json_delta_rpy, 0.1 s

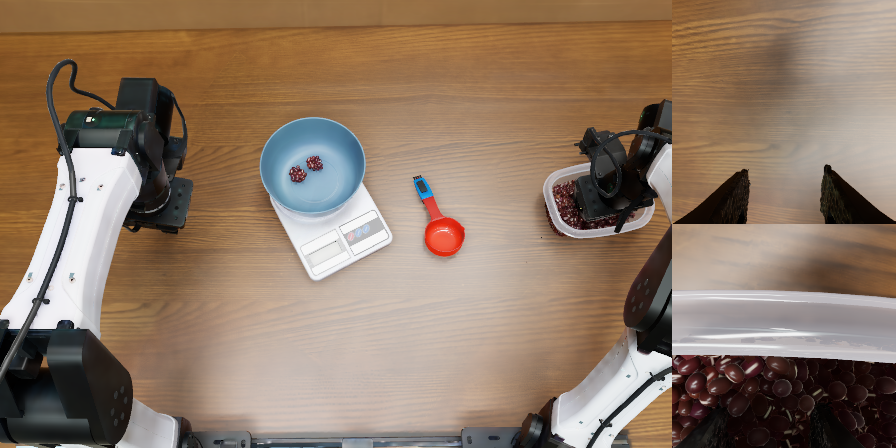R 379 -390 35, 16 5 -99, 21 -98 -1, 30. L 316 276 169, 2 21 -98, -12 -97 -21, 33. Camera 40 11 904, 34 1 -94, -1 -100 -2

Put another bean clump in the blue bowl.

{"right": {"position": {"x": -0.1, "y": 1.2, "z": 0.6}, "rotation": {"roll": 0.2, "pitch": -0.1, "yaw": 0.1}, "grip": 0.14}, "left": {"grip": 0.36}}
